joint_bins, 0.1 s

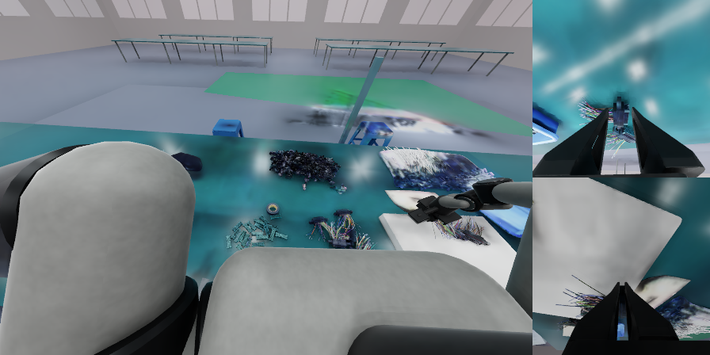R joints -52 65 -79 -47 -25 -32 -32, 369 -585 98, 5 -16 -99, 96 29 0, 7. L joints -35 69 -56 -65 21 37 -41, 337 589 47, -10 16 -98, -49 -87 -9, 35. Torso joints 640. Base. Camera 61 62 650, 69 0 -73, 2 -100 1

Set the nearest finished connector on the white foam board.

134 123 133 135 124 128 131 0 131 124 131 133 126 126 129 103 128 128 128 128
